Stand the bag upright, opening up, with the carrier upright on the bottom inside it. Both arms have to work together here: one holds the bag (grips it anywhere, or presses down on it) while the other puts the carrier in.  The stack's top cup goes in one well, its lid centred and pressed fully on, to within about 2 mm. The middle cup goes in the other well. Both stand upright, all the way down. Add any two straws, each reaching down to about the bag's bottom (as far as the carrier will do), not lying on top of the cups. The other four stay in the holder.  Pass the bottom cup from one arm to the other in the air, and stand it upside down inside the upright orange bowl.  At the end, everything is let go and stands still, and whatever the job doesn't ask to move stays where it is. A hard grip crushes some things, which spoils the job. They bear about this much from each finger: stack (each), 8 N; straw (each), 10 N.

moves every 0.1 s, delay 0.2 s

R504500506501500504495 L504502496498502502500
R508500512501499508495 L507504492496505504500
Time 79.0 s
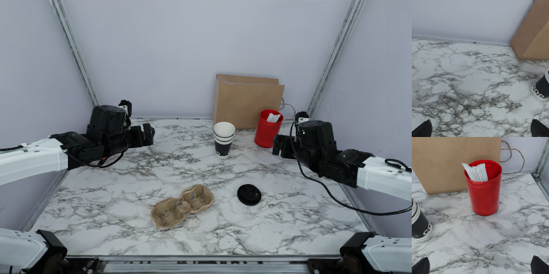C540 R573613378501543590599509494094 L447608383520546586597478489095

R514500523503498516495 L513508485491510508495
R518498532505498523495 L520509479488514511495
R517496537506496528495 L525509476487517513495
R512492539508494531495 L526512473485518515495
R510488540510493533495 L524517472484519516495
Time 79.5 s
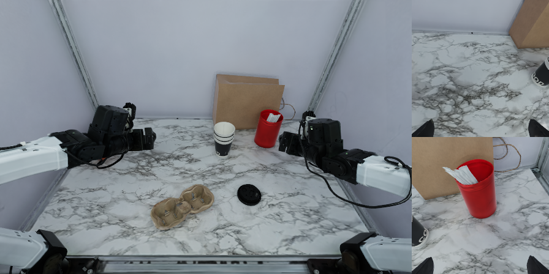C540 R582616385498545589597523491085 L451610379524555580597484482090

R508485540511492534495 L522518471483519517495
R509482541512492534495 L521518470484519517495
R509478541513492534495 L521517469483519517495
R510472543514493534495 L521517469483519517495
R510465545516493533495 L520516469483519516495
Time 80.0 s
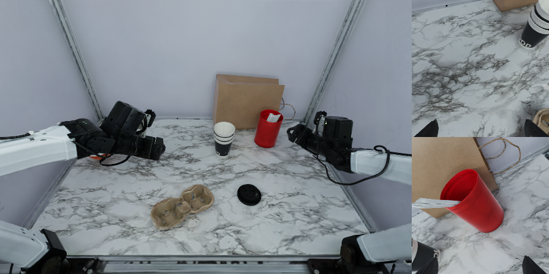C540 R591622399482540590582556491076 L461616370528573563593496463081

R511462547517494533495 L519516468483519516495
R510464546517494532495 L518516467483519516495
R509469545517495532495 L518516467483519517495
R508472545516495531495 L517516467483519517495
R506474545516496531495 L516516466483519517495
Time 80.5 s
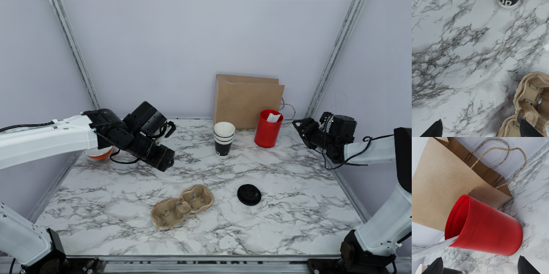C540 R598623414469525592555583496067 L470621360525587542583503444072

R505474546516496531495 L515515466483519516495
R504475546516497531495 L515514466483519516495
R505477545515497531495 L514514466482519516495
R506479543515497531495 L514514465482519517495
R506479540514497529495 L511513466482518517495
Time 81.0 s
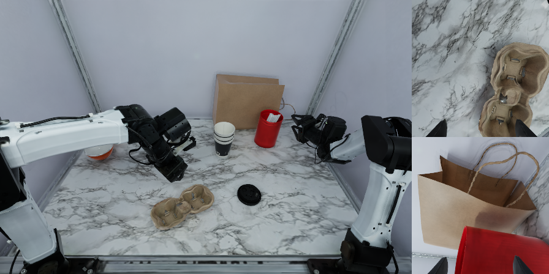C540 R600626432463505593522598503059 L479626351515597521568505427064

R505478528513498523495 L505510471486514514495
R504478523511498520495 L499506476488511511495
R504476520511499517495 L495503481491508508495
R504477521511499515495 L496500485492506507495
R504483518509500513495 L498501486493506506495
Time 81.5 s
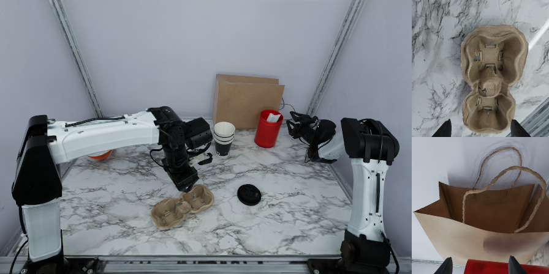C540 R602628444463489592494599510050 L485630344505600506556502417055

R504486514507500511495 L499502487494505505495
R503485512507500510495 L497502489495504505495
R503484512507501509495 L496500490496503504495
R502484511507501508495 L496499492496503503495
R502486511507501508495 L496499493496502503495
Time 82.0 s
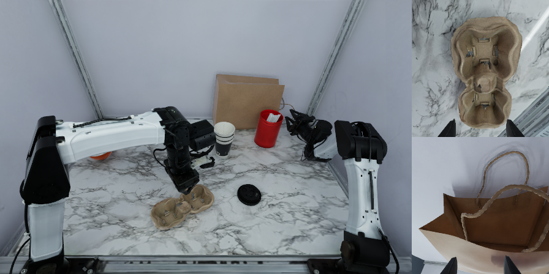C540 R603628449464482591481597512041 L485631342502600503553502415047

R500486510507501507495 L497499493497502502495
R500485508506501505495 L497500494497502502495
R498484505506501504495 L497501495498501502500
R498483503506501502495 L498501497
R498483503506501502500
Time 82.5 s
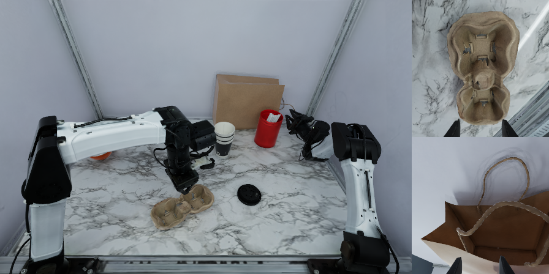C540 R604629452466479592475596513033 L485631340500600500552500414039

R498483503506500501500
R498483503506500501500
R498485502506500501500
R498492501504501501500
hold
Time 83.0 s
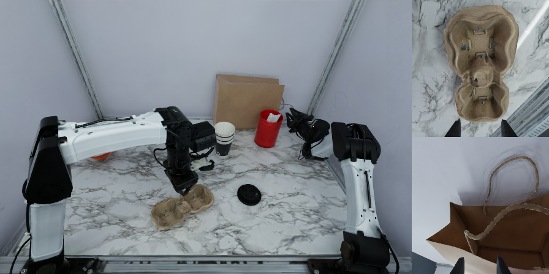C540 R604625453466474591474595517030 L484631340499600500551500414039

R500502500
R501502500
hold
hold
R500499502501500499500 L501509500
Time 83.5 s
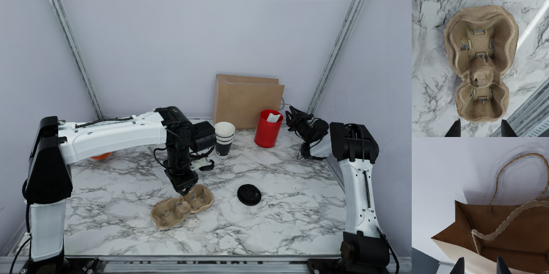C540 R603625453467473590473594519030 L484631340499600500551500414039

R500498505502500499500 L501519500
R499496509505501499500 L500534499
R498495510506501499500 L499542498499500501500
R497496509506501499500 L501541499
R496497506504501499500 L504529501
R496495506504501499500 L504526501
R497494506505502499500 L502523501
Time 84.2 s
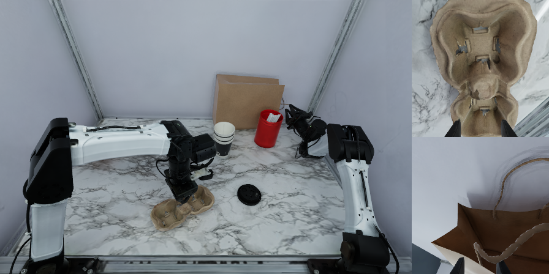C540 R603624456468467589474593525030 L484643339498600499551500414039

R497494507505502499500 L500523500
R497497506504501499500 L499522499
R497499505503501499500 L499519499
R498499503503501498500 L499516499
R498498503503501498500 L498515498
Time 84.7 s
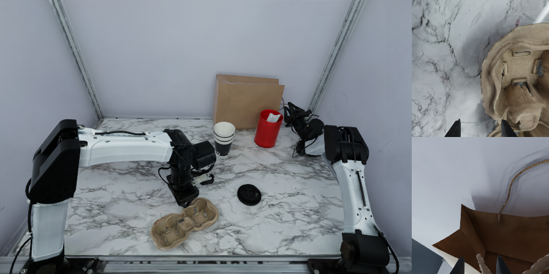C540 R602622458469463587474592530030 L485649340499600500551500414039

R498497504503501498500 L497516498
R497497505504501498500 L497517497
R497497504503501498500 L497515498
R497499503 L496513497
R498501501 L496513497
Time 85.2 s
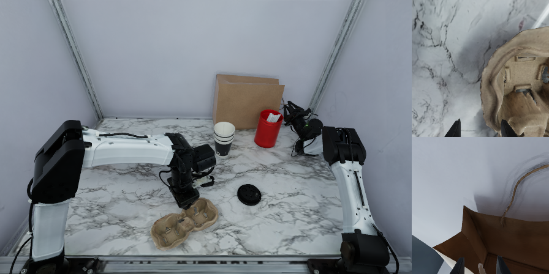C540 R602621460469459586474591533030 L485651340500600500551500414039

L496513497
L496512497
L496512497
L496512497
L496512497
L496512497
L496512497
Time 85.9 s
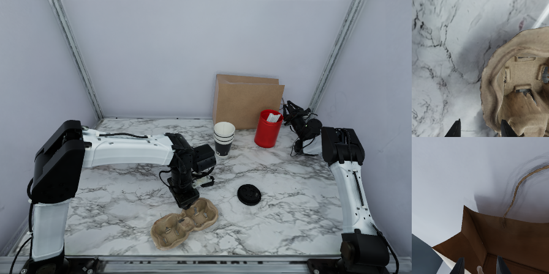C540 R602621460469459586475591534030 L485651340500600500551500414038

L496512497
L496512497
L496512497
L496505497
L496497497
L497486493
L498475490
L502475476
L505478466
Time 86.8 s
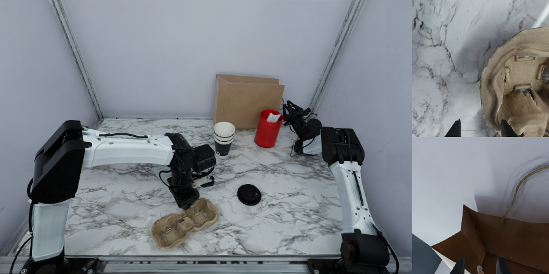C540 R602621460469459586476591534030 L485650339499600499550500414038

L503484463500497500500
L501491467500496499500
L497497476500494499500
L495500485500494499500
L498503494501495498500
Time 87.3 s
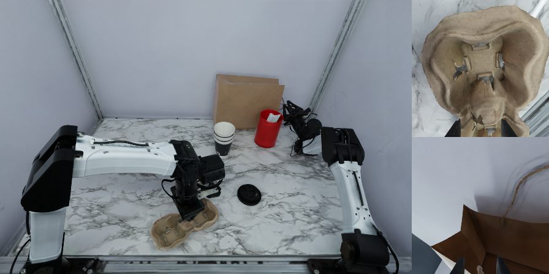C540 R602621460469459586476591534030 L488648326497600499548500412038

L500503499501496497500
L500503500501497497500
L500503500501497497500
L500502500501498498500
L499503500
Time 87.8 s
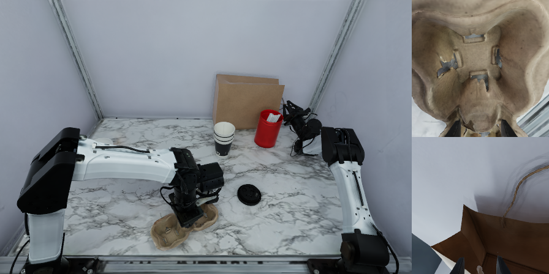C540 R602621460469459586476591534030 L488652325497600499551500414038

L499503500
L498506499
L498505499
L496505499
L496504499
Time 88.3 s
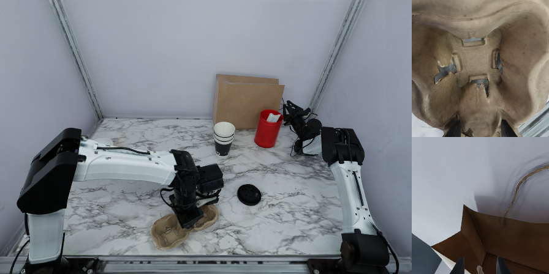C540 R602621460469459586476591534030 L488653325498600499551500414038

L496504499
L496504499
L496504499
L496504499
L496504499
L497504499
R500499500500500500470 L496504499500498500462
R500499500500500500470 L496504499500498500462
R500499500500500500485 L495505500501498501479
L495505500501498501480
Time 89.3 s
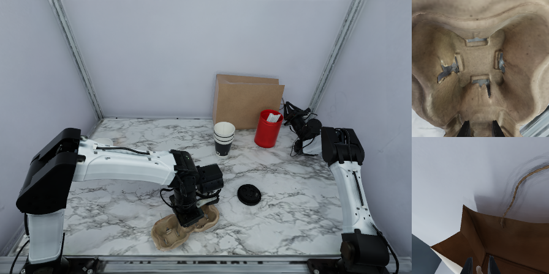C540 R602621460469459586476591534003 L488653325499600498551499414021

L495505500501498501480
L495504500
L495504500
L495504500
L495505500
L495504500
L495504500
L495504500
L495504500
L495504500
R500494500 L495499500
R500489500 L495493500
R500474500 L494482501
R500460500 L494471501
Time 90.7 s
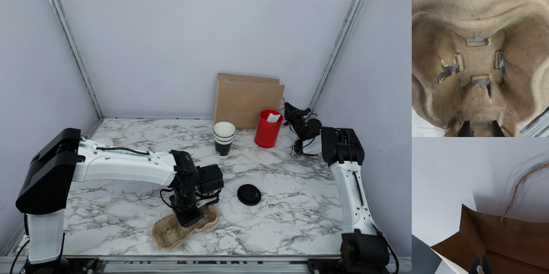C540 R602621460469460586476591534003 L488653325499600499551499414021

R500438499 L488457504503498497490
R499418497502500498498 L484447507506497493490
R499426495504500498498 L483454506506497494490
R499423494504500497498 L476452509508496492490
R499428496502500497498 L467456512509495492490
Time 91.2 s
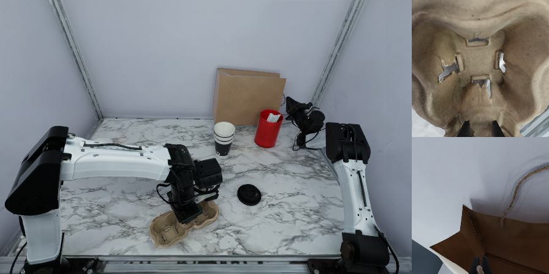C540 R602607461469461587476591532003 L488642325505600501551498414021

R499427498500500496498 L459454515511494491490
R499413497502500495498 L458446517513494488490
R499422494504500496498 L470459514510496491490
R499418491505500495498 L470462513510497492490
R499420491504500495498 L469465514510497493490
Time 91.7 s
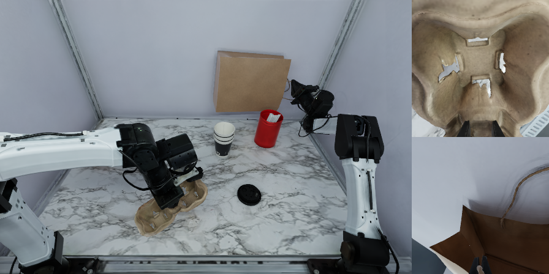C540 R602586462469463587477592531003 L477624328519597512557499418021

R496420487503501494498 L463459515512496491490
R492416479503502493498 L460449516514496489490
R493431477504502494498 L469462512511497492490
R485431466506504492498 L470465512510497493490
R479435457507506490498 L471465513510497493490
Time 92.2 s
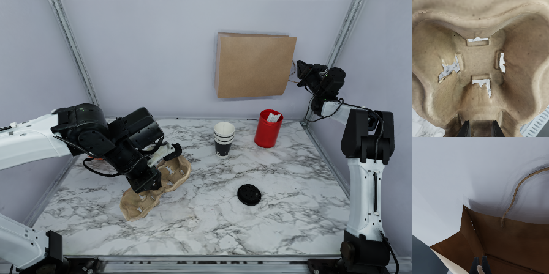C540 R601566460468465588482593531003 L467609332532592524560500420021

R472441447506509488498 L466455515512496490490
R469441438507510486498 L464444514514497486490
R479453452507509489498 L475454509512499489490
R486462458506509490498 L480461507510500490490
R491475465504509492498 L484468505508501492490
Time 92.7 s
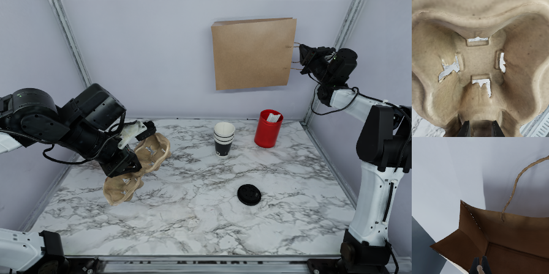C540 R589547443467464587494593537003 L455595337540584537566502425021

R489487466500509492498 L482466507508500491490
R490488472501506493498 L485468506508500492490
R488480465503505493498 L485465503509500491490
R488476460504505493498 L485465503509501491490
R485478455502505492498 L481462506510499490490
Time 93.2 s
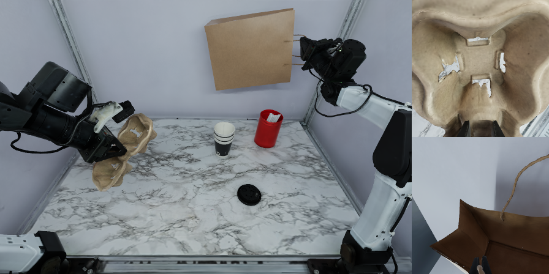C540 R584541433470465588504592538003 L449586339545578543567502426021

R487479463503504494498 L485467504509500491490
R487479462503504494498 L487466502509501491490
R489485462502504493498 L487465502509502491490
R486492460500504493498 L483461505510501490490
R488492467500503494498 L487467502509502491490
